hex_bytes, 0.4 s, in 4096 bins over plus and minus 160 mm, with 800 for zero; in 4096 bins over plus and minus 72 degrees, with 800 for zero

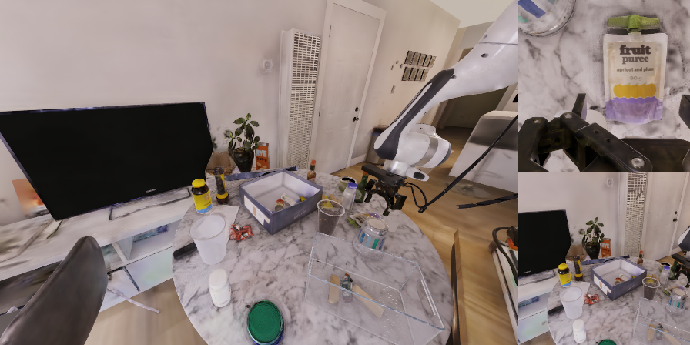R 477 452 541, -21 97 -8, -20 3 98, 88. Camera 527, -1 44 90, 100 3 0

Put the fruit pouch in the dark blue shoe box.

7FE7FD8037F78077FF014
